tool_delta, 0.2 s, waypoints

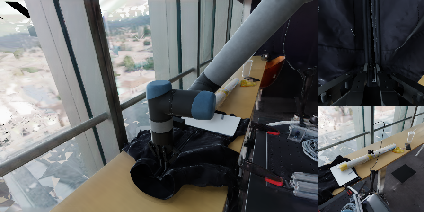R -15 424 433, -1 100 0, 81 0 -58, 12. Camera 474, -3 41 91, 100 8 0

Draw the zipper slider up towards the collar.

R465500499500500500488
